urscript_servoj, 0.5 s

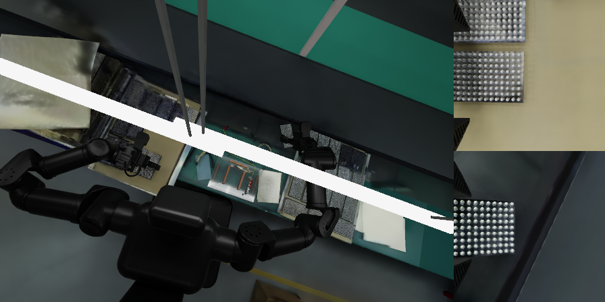R joints -37 -63 33 -87 -50 57 24, 561 -428 61, 46 21 -86, 42 -91 0, 67. L joints 39 82 22 -144 149 44 78, 208 254 82, 0 0 -100, -12 -99 0, 92. Camera 131 -57 1177, 22 -5 -97, 24 -96 11
servoj([-0.6498, -1.1066, 0.5726, -1.5162, -0.8705, 1.0019, 0.4144]) # right
rq_move(95) # right
servoj([0.6826, 1.4282, 0.3922, -2.5105, 2.6055, 0.7716, 1.3576]) # left
rq_move(37) # left

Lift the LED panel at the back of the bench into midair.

servoj([-0.6481, -1.1114, 0.5674, -1.5197, -0.8739, 1.0005, 0.4105]) # right
rq_move(132) # right
